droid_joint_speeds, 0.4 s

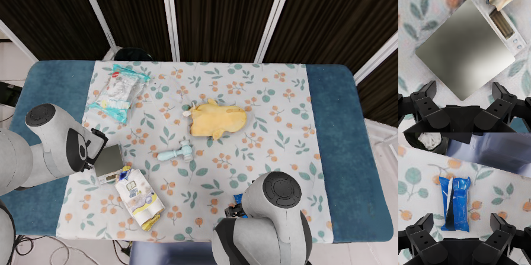R joints -3 -12 25 -171 15 157 126, 295 -157 77, -3 0 -100, -28 96 1, 85. L joints 5 20 8 -141 -9 161 86, 460 370 14, 0 0 -100, -94 33 0, 85. Camera 229 -11 842, 38 2 -92, 5 -100 0

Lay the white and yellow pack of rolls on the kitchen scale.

[0.24, 0.30, -0.13, 0.34, 0.41, -0.20, -0.40, 0.00, 0.00, 0.00, 0.00, 0.00, 0.00, 0.00, 0.00, 0.00]
